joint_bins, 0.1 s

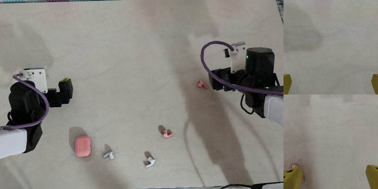R joints 2 87 40 2 -5 -7, 388 -277 73, 70 11 -70, 20 -98 4, 76. L joints -6 90 23 38 -3 -4, 383 275 58, 87 -3 -49, -2 -100 4, 93. Camera -10 -6 795, 42 -1 -91, -4 -100 -1

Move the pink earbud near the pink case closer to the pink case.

130 134 140 110 128 121 194 128 128 128 128 128 128 255
